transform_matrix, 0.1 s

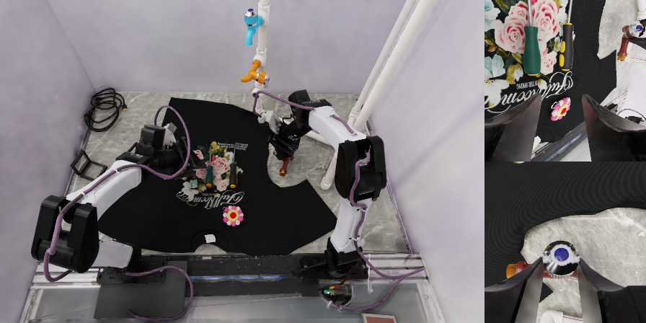R 376 -164 96, 9 48 -87, 95 -30 -7, 37. L 292 120 133, 47 -59 -66, 9 -71 70, 50. Camera -190 9 945, 53 -4 -85, -2 -100 3
right matrix: 0.300 0.950 0.089 0.376 0.822 -0.305 0.481 -0.164 0.484 -0.071 -0.872 0.096; gripper: 0.037
left matrix: 0.879 0.088 0.469 0.292 0.385 -0.712 -0.587 0.120 0.282 0.697 -0.660 0.133; gripper: 0.050

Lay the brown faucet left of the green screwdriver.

right matrix: 0.221 0.959 0.180 0.376 0.627 -0.281 0.727 -0.108 0.747 -0.048 -0.663 0.137; gripper: 0.000
left matrix: 0.883 -0.056 0.466 0.267 0.378 -0.505 -0.776 0.114 0.279 0.861 -0.425 0.167; gripper: 0.051
